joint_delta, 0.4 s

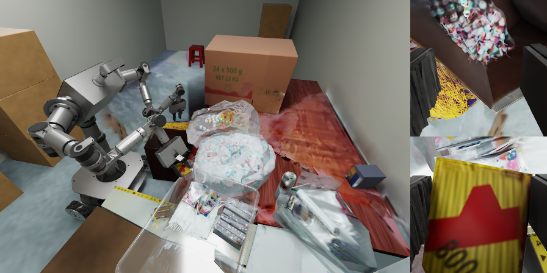R joints 48 50 10 -80 57 96 86, 567 -249 236, 47 -13 -88, -41 -91 -8, 57. L joints -7 108 -119 -108 62 141 64, 277 387 91, -15 1 -99, -51 -86 7, 50. Camera 814 -802 968, -18 74 -65, 97 24 1

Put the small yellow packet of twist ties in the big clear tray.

R427478452637478265330487
